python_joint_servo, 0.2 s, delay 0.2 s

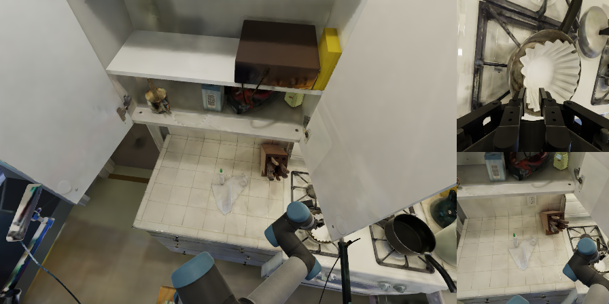R joints -226 -78 111 -147 -105 -60, 469 -393 128, 8 -47 -88, 15 -87 48, 18. Camera 155 -43 1186, 53 8 -84, 15 -99 0
arm.servo_j([-3.953, -1.360, 1.934, -2.570, -1.838, -1.040])
arm.gripper.move(0.018)

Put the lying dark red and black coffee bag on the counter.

arm.servo_j([-3.764, -1.485, 1.887, -2.650, -1.857, -0.794])
